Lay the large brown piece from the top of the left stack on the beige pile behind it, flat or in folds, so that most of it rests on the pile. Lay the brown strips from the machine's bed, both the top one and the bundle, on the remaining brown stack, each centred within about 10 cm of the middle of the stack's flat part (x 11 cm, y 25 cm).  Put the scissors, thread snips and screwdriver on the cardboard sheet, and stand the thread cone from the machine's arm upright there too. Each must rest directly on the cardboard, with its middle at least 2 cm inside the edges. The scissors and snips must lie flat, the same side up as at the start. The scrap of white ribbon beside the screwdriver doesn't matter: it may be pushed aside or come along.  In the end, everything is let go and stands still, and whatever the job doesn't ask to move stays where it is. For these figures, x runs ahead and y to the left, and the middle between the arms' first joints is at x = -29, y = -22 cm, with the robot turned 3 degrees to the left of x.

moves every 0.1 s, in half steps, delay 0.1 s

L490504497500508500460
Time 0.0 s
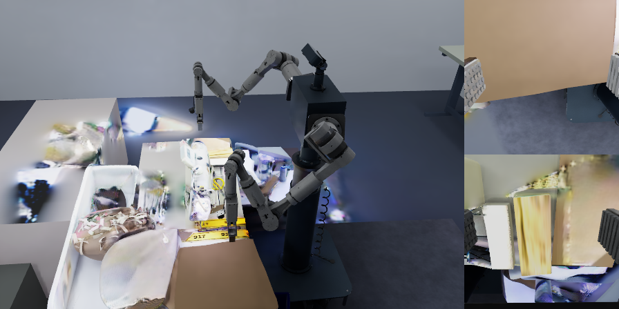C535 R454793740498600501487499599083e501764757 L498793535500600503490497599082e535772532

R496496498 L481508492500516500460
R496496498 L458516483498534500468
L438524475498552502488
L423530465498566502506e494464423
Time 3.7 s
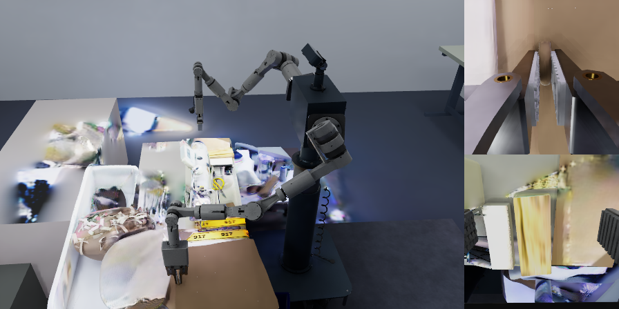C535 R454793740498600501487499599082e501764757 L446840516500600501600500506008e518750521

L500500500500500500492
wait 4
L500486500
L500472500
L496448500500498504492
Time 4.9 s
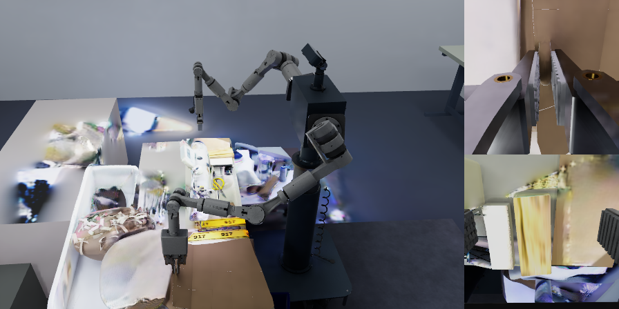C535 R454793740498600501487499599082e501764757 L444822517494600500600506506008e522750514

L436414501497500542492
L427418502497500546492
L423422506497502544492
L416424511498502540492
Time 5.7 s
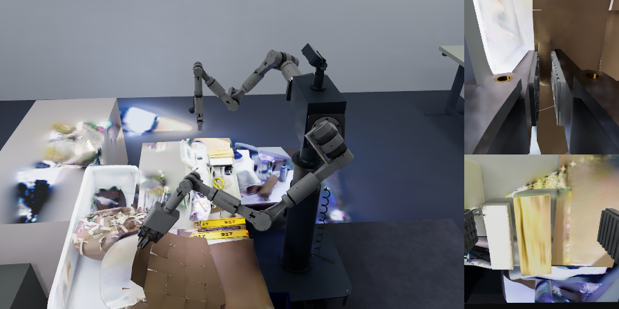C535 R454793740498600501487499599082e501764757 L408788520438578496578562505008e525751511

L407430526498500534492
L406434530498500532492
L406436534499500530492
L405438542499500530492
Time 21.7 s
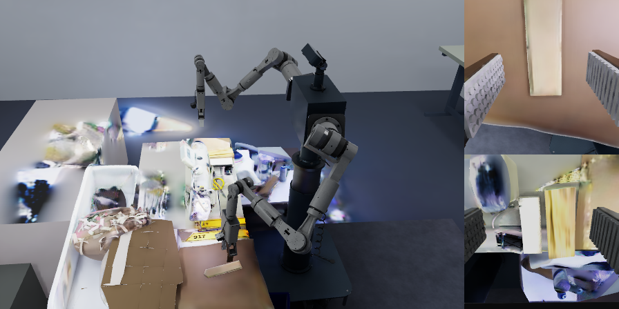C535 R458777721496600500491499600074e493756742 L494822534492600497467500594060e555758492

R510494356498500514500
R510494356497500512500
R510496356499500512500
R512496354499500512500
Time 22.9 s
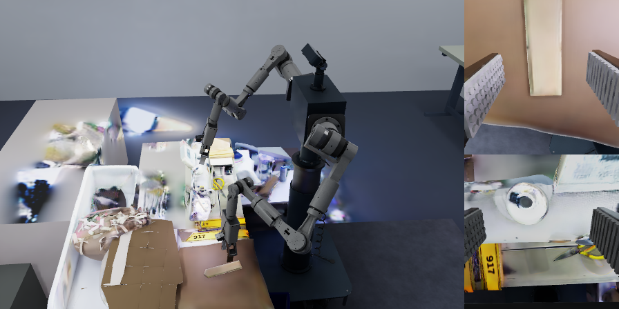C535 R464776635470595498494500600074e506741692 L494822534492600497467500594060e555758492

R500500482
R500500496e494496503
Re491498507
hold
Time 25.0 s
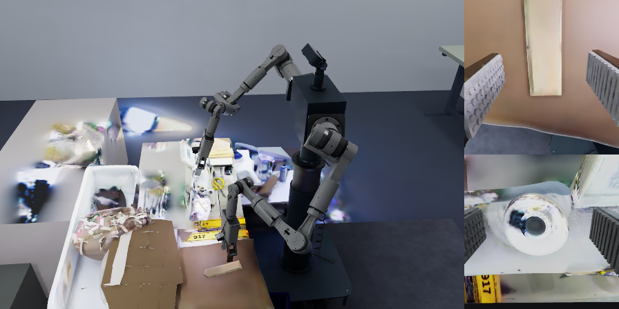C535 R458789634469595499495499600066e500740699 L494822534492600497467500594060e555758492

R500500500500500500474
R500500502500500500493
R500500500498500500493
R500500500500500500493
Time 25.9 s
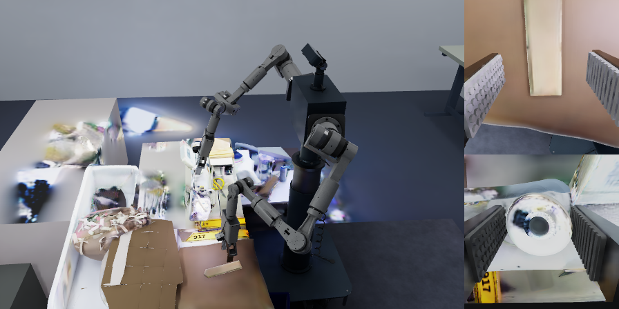C535 R459787634469595499495499600047e498739700 L494822534492600497467500594060e555758492

R505444525500500498490e468466521
R500458556498500496490e456480549
R490474587500500496490
R491490614501500492490
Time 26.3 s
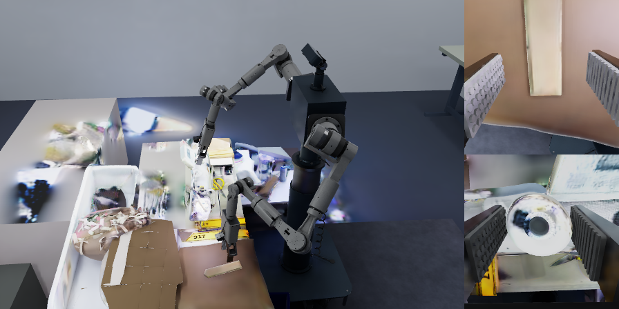C535 R460778645472596499495500600047e492737708 L494822534492600497467500594060e555758492

R492496630501500490490
R491498638501502492490
R491498638501502492490
R491498638501502490490
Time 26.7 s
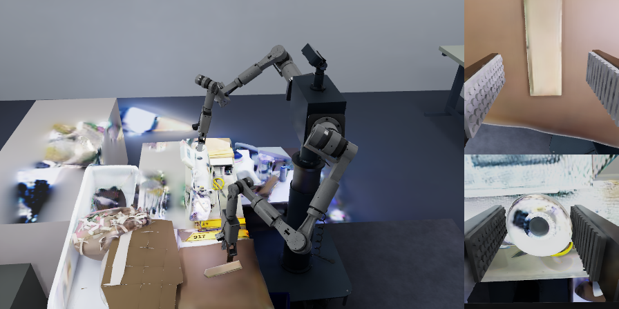C535 R459777673479598499494500600047e487741728 L494822534492600497467500594060e555758492

R491498638501502490490
R489502638501502492490
R485506639501502494490
R475512638
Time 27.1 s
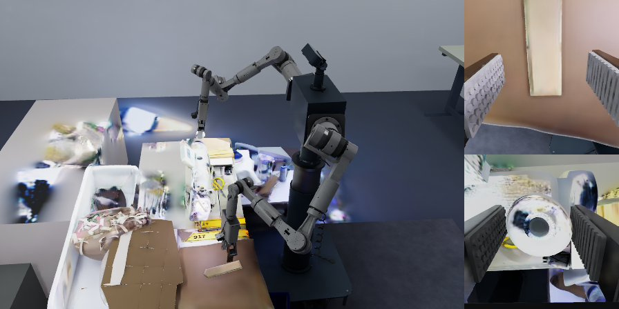C535 R457777701486599499494500600047e487745751 L494822534492600497467500594060e555758492

R469518635e526516614
R467522635500502502490e534516610
R465524633
R467534633502502502490
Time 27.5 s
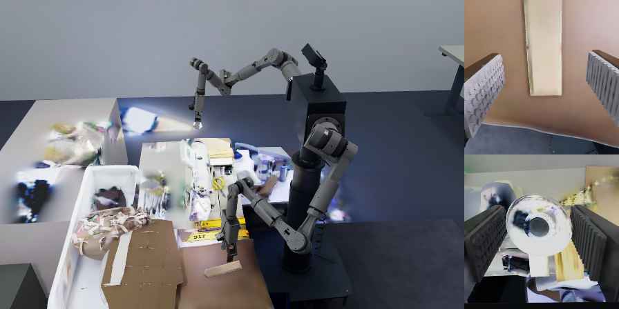C535 R451780725485599498494501600047e491747772 L494822534492600497467500594060e555758492

R467542631
R470558625502502504490
R473568618501502506490
R480586606501502508490
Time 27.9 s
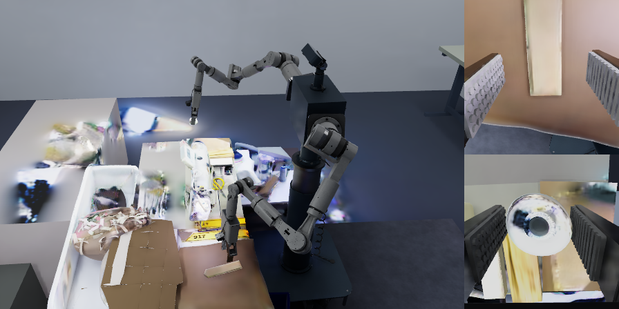C535 R443792754480598499494500600047e505750794 L494822534492600497467500594060e555758492

R481598597499502510490
R488610587499502508490
R489616579501502508490
R493610564501502506490e570548502
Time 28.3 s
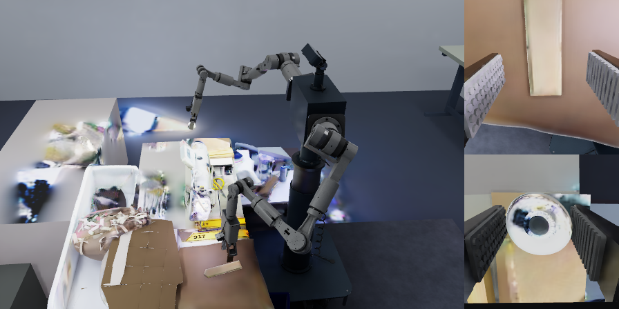C535 R438813773472596499494500600047e521757803 L494822534492600497467500594060e555758492

R496600552499502506490e557544492
R497590530
R502586516500502498504
R501562506
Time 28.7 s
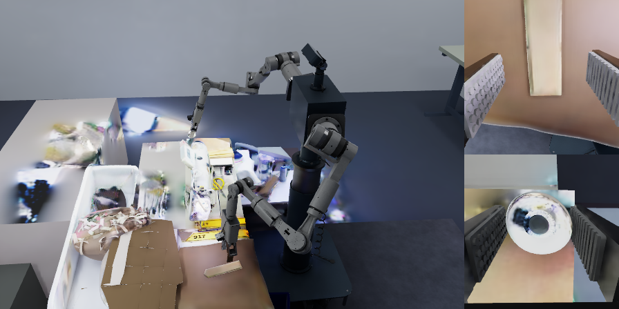C535 R437833781470595499495499600047e531764802 L494822534492600497467500594060e555758492

R502540502498500500490
R500528500
R500522500
R502512498500500500504
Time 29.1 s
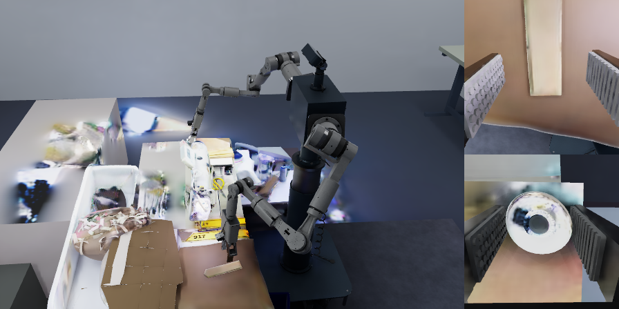C535 R436839781469595498495500600047e532766800 L494822534492600497467500594060e555758492

R502502500
R500500500500500500490
hold
hold
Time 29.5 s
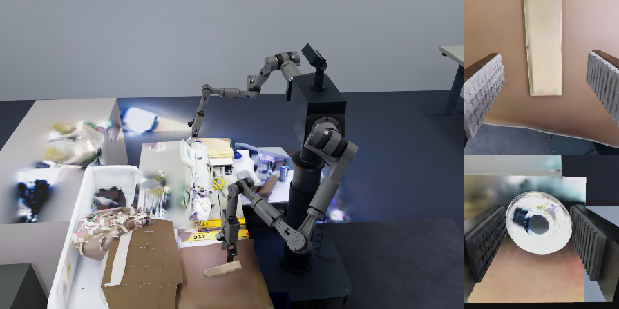C535 R437840781469595498495500600047e533767800 L494822534492600497467500594060e555758492

R500500500500500500519
R500500500500500500519
R500500500500500500516
R500500500500500500505
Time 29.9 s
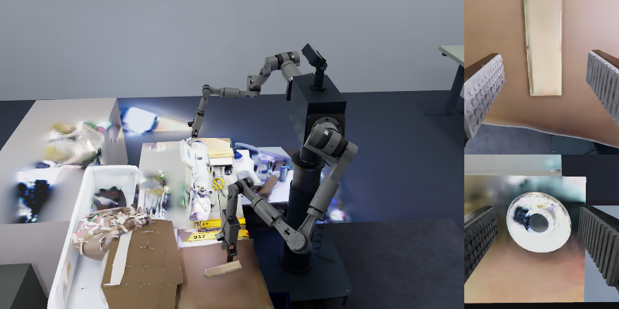C535 R437840781469595498495500600064e533767800 L494822534492600497467500594060e555758492

hold
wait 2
R502486502
R506474503
R525454491500498496500
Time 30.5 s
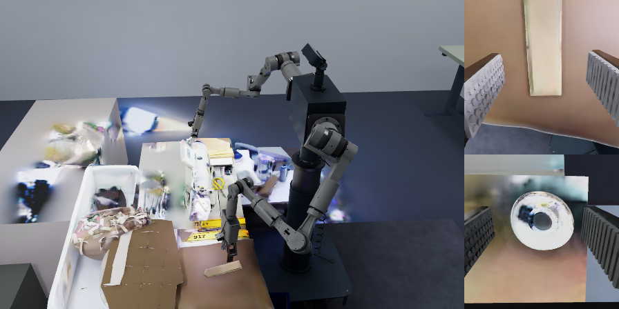C535 R437838781469595498495500600064e533766801 L494822534492600497467500594060e555758492

R544436481
R572444454501498494500
R594462430501496488500
R596482410501494488500
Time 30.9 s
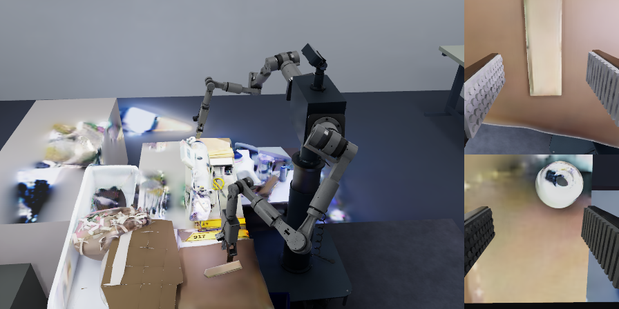C535 R452826772476597499493500600064e534766803 L494822534492600497467500594060e555758492

R592492399501496488500
R587502387501496488500
R577504382501496490500e489540432
R572506377499496492500
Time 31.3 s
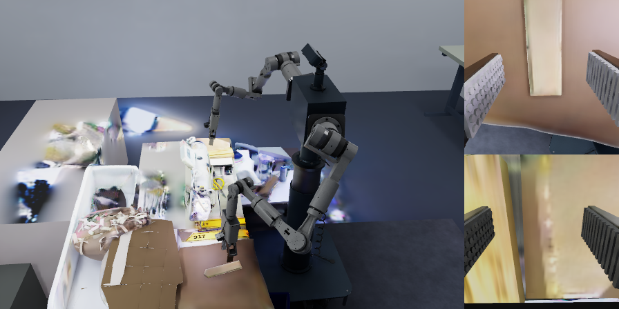C535 R471826750485599500492499600064e532769796 L494822534492600497467500594060e555758492

R565508370499496494500
R557508367498494496500
R547504380504490498500
R539498367500490504500
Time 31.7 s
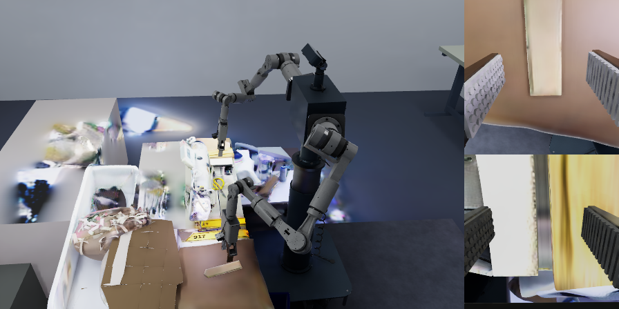C535 R484828723488599500489499599064e522770785 L494822534492600497467500594060e555758492

R532494355497490510500
R522486358496486522500e454500406
R514478355493482531500e453490414
R498482393492480535500
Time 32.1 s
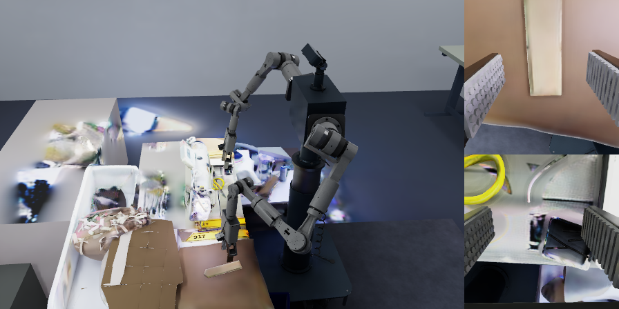C535 R488827697476597496482499598064e515772768 L494822534492600497467500594060e555758492

R493490415490480535500
R488504460495486526500
R494518483497492512500e487488505
R496516496e487488505
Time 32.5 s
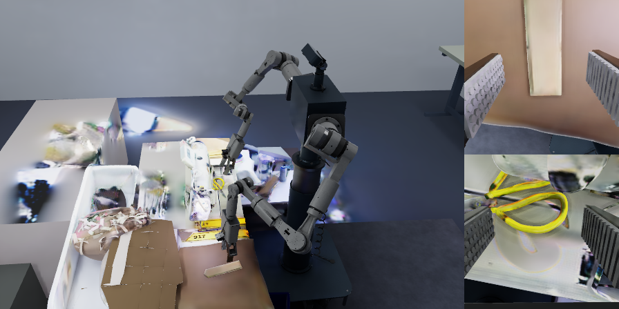C535 R487827681457589486470501595064e508768762 L494822534492600497467500594060e555758492

R496504500
hold
hold
hold
R496510500500500500460
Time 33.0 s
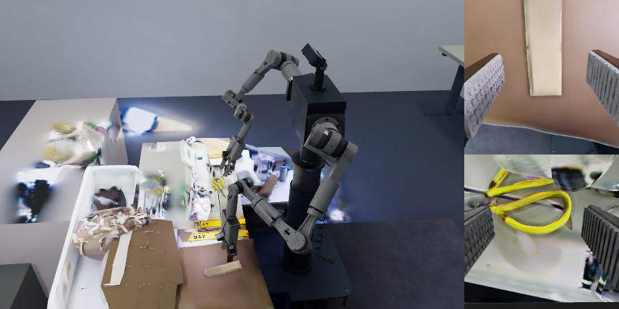C535 R486827681457589486470500595064e508767763 L494822534492600497467500594060e555758492

R492520499500500500460
R488528501500500500460
R488534499500500500474e494492503
R488534501502502500494e490492501
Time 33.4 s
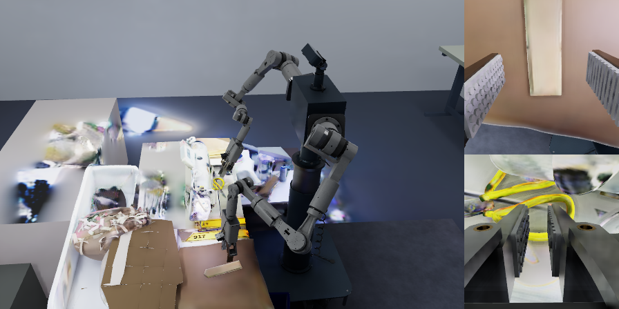C535 R484833681457589485470501595005e508767763 L494822534492600497467500594060e555758492

R486530500
R490526497
R494522499
R496520500
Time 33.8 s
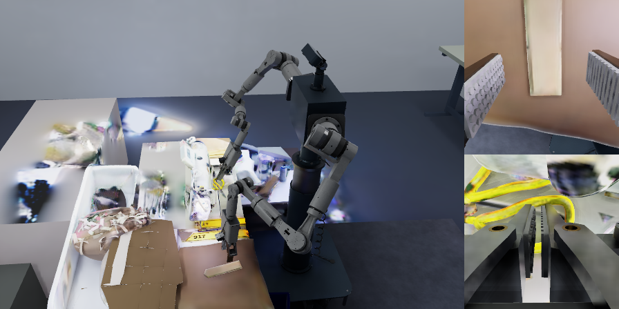C535 R481838681456589487471500596004e507767764 L494822534492600497467500594060e555758492

R496518500
R508510499500500498500e490492497
R521504496500500496500e489492493
R529500491503498494500
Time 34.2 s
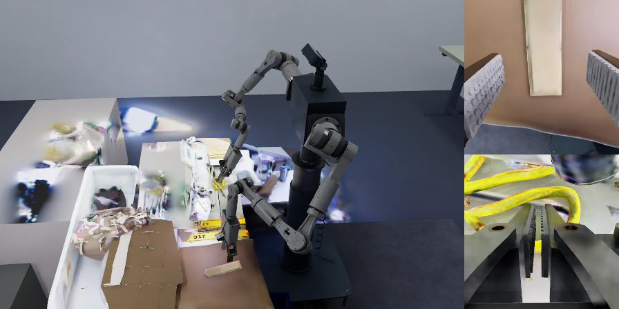C535 R482841681457589487471500596004e507767763 L494822534492600497467500594060e555758492

R542500488503498492500
R544500483501500492500
R542500481501500492500
R539500476503500492500
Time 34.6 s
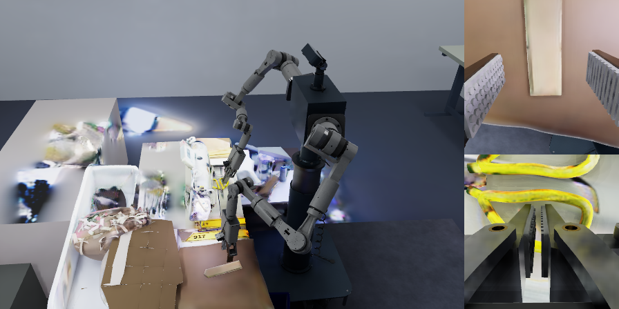C535 R491841678462592489471500596004e508768758 L494822534492600497467500594060e555758492

R539500472503500492500
R531500473501500494500
R523500478500500496500e493496475
R509486489501500494500e482486482
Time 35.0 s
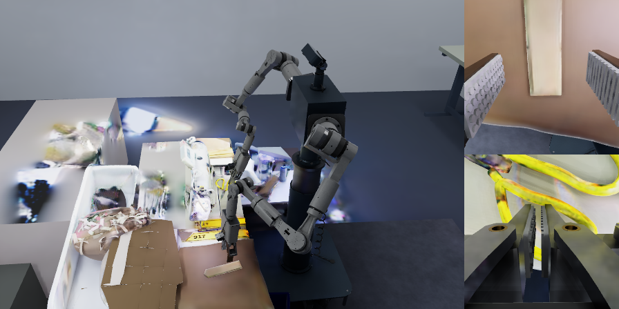C535 R498841674466594490471500596004e509769753 L494822534492600497467500594060e555758492

R498470496501498494500
R490468499507478493500
R488470501511456491500
R480474502515434490500
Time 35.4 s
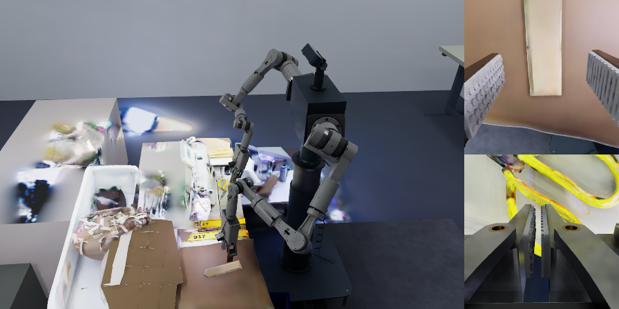C535 R499835672475596489455498589004e501762751 L494822534492600497467500594060e555758492

R479478506518418486500
R475478507520414486500
R475480507519412488500
R477482506517422490500
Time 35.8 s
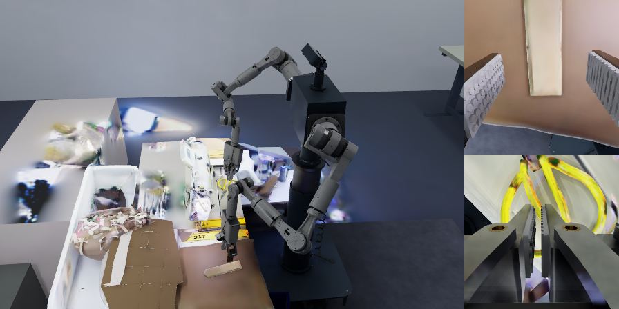C535 R495831674493599493409496541004e490749751 L494822534492600497467500594060e555758492

R481484504515434490500
R488488501509456493500e490482479
R490492499504474496500e497496488
R498498500502488496500
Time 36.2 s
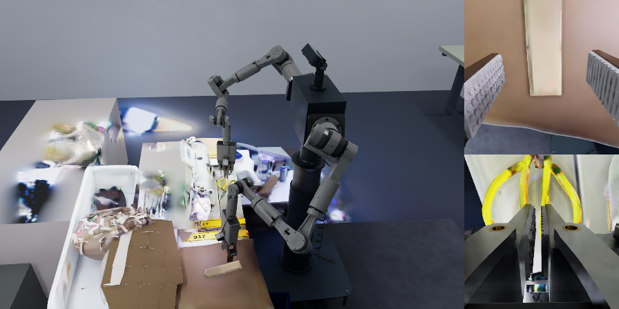C535 R492829675500600499400500506004e485742747 L494822534492600497467500594060e555758492

hold
hold
hold
hold
R500504502498504502540
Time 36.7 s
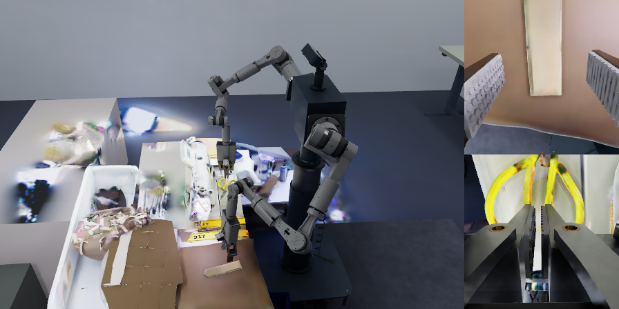C535 R492829675500600500400500505004e485742747 L494822534492600497467500594060e555758492

R502508502496510502540
R504518504492522501533
R505526507490530501513
R505536507492522501500
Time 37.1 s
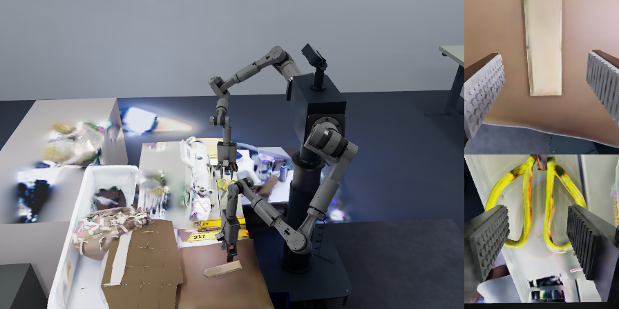C535 R492832675499600495402500520046e487745750 L494822534492600497467500594060e555758492

R504540504494514499500
R502538502498508500500
R500534500
R502524498
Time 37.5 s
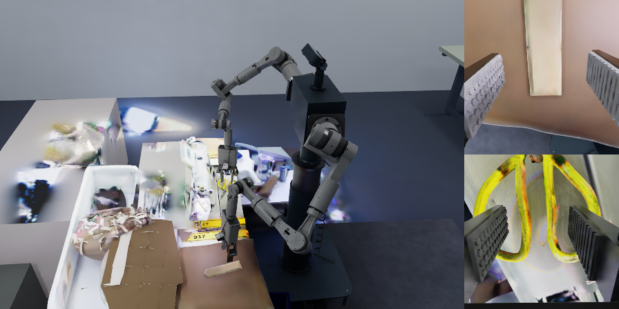C535 R492839675497600492404499526046e490750754 L494822534492600497467500594060e555758492

R502518498
R500510500e510512503
Re508510505
hold
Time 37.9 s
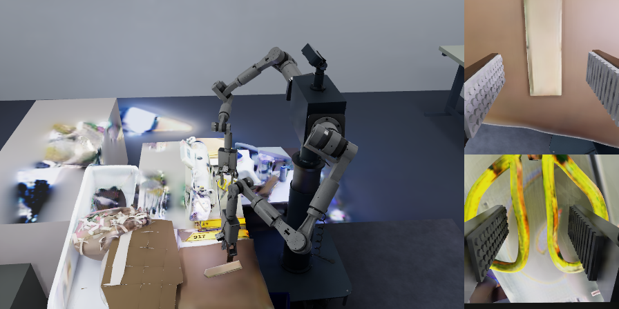C535 R492842675497600492404500527046e492752754 L494822534492600497467500594060e555758492

hold
hold
R500500500500500500472
R500500500500500500472
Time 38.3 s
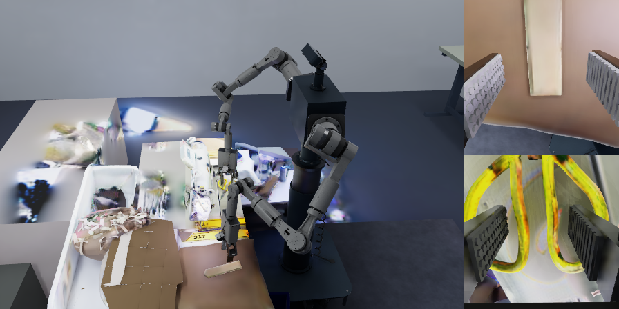C535 R492842675497600492404500527037e492752754 L494822534492600497467500594060e555758492

R500500500500500500481
R500500500500500500493
R500500500500500500493
R502500500500500500493
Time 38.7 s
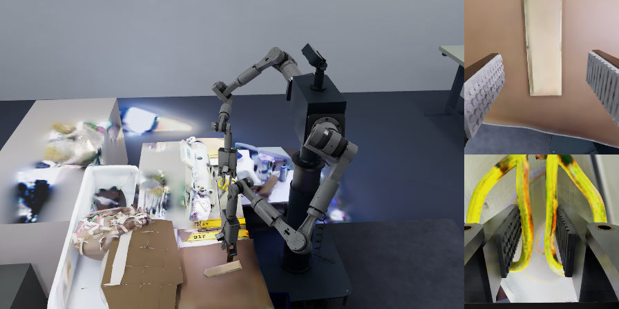C535 R492842675497600492404500526026e492751754 L494822534492600497467500594060e555758492

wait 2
R503488506
R507474513
R514452534504500498490
R518434556508502497490
R519430587517506496490
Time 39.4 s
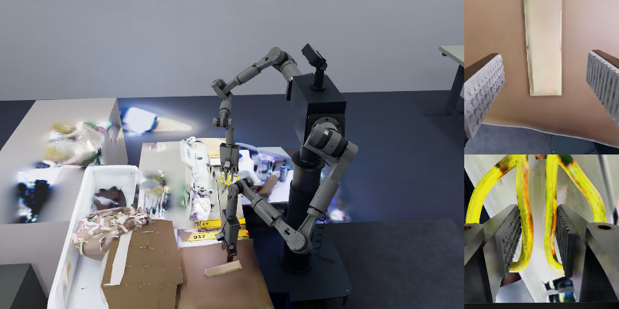C535 R496835680499600495404501527026e490749757 L494822534492600497467500594060e555758492

R518432613521510494490
R510444626521518494490e495468568
R503456635521526494490e505470581
R497470636515534494490
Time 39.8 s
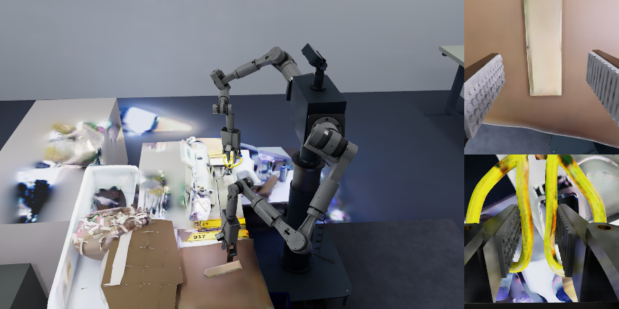C535 R499821708505599511408500540026e489739772 L494822534492600497467500594060e555758492

R487478639511542495490
R478488644504550498490
R472494644500556500490
R468504645499562506504
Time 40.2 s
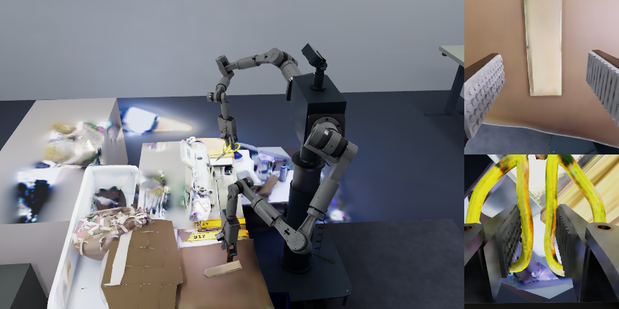C535 R495817736512599510428501569025e497727797 L494822534492600497467500594060e555758492

R462514643497566510500
R463526637494566513490
R459534630494566517490
R467552615496562518504
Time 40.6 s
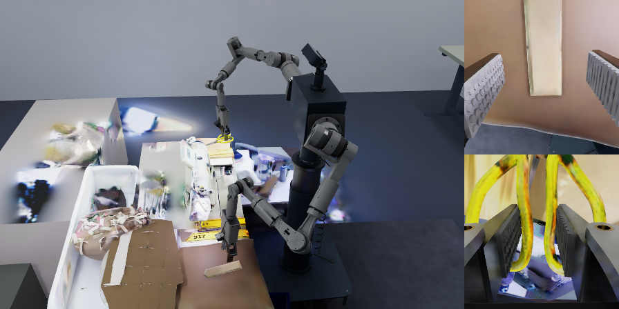C535 R486822762503600500469501595025e512713819 L494822534492600497467500594060e555758492

R468568603500558520500
R485568567500538514500
R496562540501522506490
R498546516500510502490
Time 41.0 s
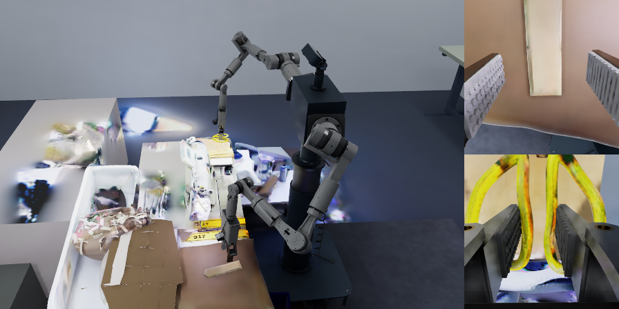C535 R481836778492600501500499600025e520709826 L494822534492600497467500594060e555758492

R502532502500502502504
R502516500
R502504500500500500490
hold
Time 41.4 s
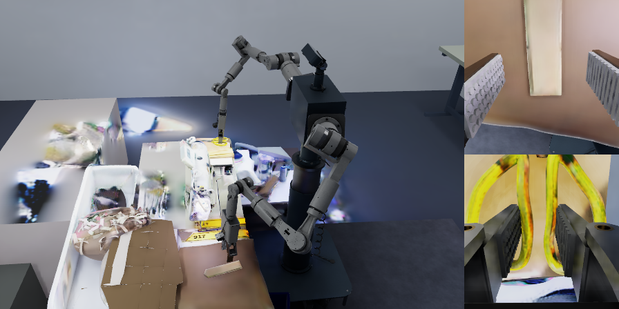C535 R481840778491600501501499600025e521714826 L494822534492600497467500594060e555758492

R502500500500500500504
hold
R500500498500500498518
R500500500500500500517
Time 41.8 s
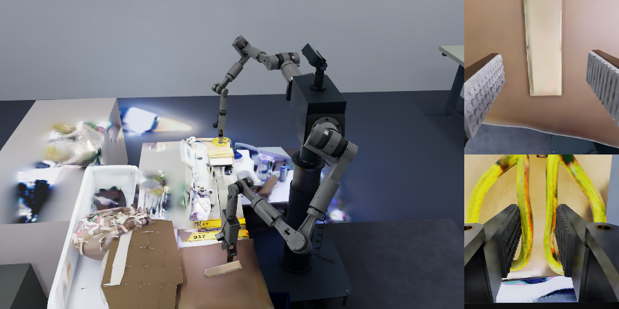C535 R481840778492600501501499600027e521714826 L494822534492600497467500594060e555758492

R500500500498500500515
hold
hold
hold
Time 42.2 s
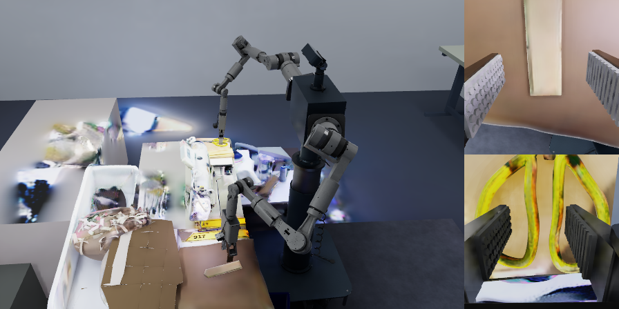C535 R481840777492600500501500600041e521713826 L494822534492600497467500594060e555758492

hold
R499488494
R499476488
R498454464500500498500
R498438441
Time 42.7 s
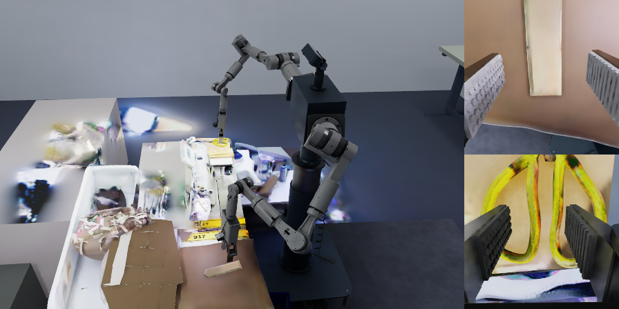C535 R482835775493600501502499600041e519714824 L494822534492600497467500594060e555758492

R495444401498500496500
R498458375499500494500
R498476353
R502490351498496502500
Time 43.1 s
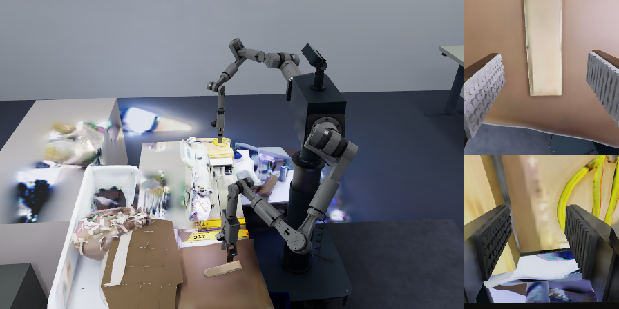C535 R481826753496600502503498600041e510722815 L494822534492600497467500594060e555758492

R509502348497496508500
R509506348496496514500
R515512351498496518500
R515514351497496524500
